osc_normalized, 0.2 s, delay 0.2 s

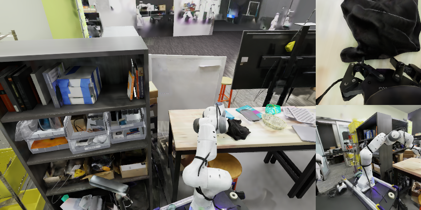R 522 -603 12, -3 -33 -94, -100 7 1, 89. Camera -451 469 1129, 78 -32 -54, -37 -93 0

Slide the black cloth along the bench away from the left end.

[-0.015, 0.072, 0.229, 0.015, -0.004, -0.007, -1.00]
